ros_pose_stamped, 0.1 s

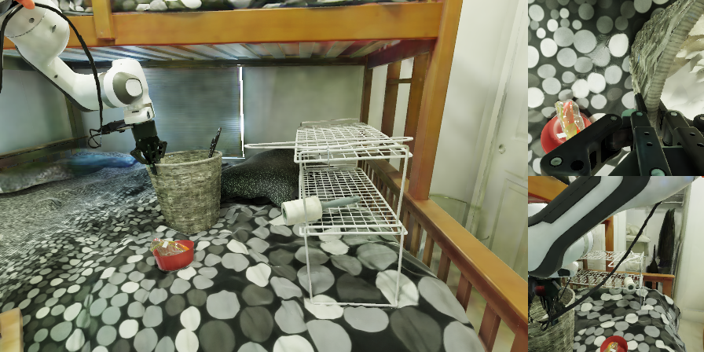R 519 451 233, 13 -3 -99, 94 33 11, 12. Camera 218 -503 505, 60 74 -30, 78 -63 0
pose: {position: {x: 0.5191, y: 0.4506, z: 0.2329}, orientation: {x: 0.579, y: 0.813, z: 0.024, w: 0.063}}
gripper: {position: 0.0118}

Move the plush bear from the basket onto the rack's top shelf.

pose: {position: {x: 0.5099, y: 0.4424, z: 0.2349}, orientation: {x: 0.596, y: 0.800, z: 0.019, w: 0.072}}
gripper: {position: 0.0000}
